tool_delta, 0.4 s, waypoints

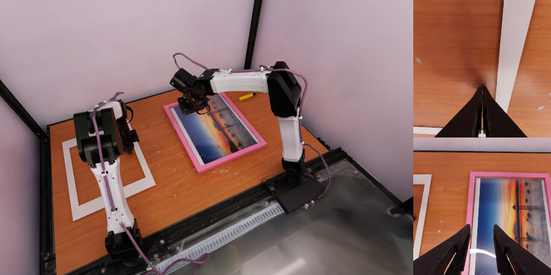R -76 631 701, -25 83 50, 90 0 44, 36. L -333 769 580, -3 100 -3, 90 3 43, 0. Camera 782, 0 76 65, 100 0 0

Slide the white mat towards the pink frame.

R500501500499500500501 L500540502497500498500
